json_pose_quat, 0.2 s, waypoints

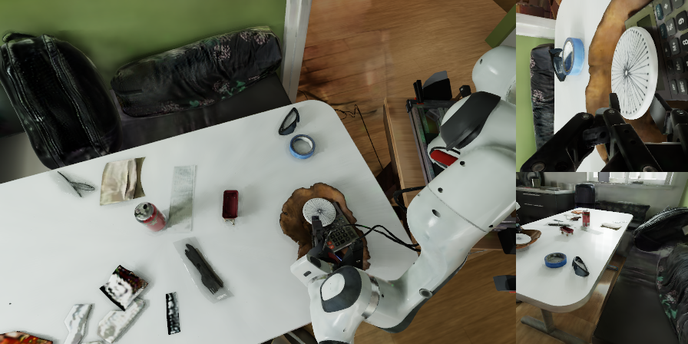R 465 273 65, -1 -89 -46, -19 45 -87, 37. Camera 630 518 878, 3 -45 -89, -100 -6 0
{"arm": {"position": [0.465, 0.273, 0.065], "rotation": [0.053, 0.079, -0.851, 0.517], "gripper": 0.037}}

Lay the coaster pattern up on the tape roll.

{"arm": {"position": [0.462, 0.273, 0.065], "rotation": [0.056, 0.077, -0.853, 0.513]}}
